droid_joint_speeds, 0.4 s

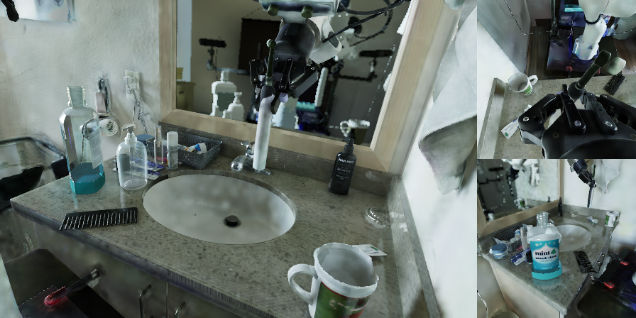R joints -17 18 4 -84 -13 59 -19, 429 -159 298, -69 -3 -72, -6 100 1, 26. Camera -24 -376 397, 80 46 -39, 53 -84 9

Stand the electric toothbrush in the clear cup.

[-0.07, -0.18, -0.03, -0.28, -0.26, 0.23, -0.42, 1.00]
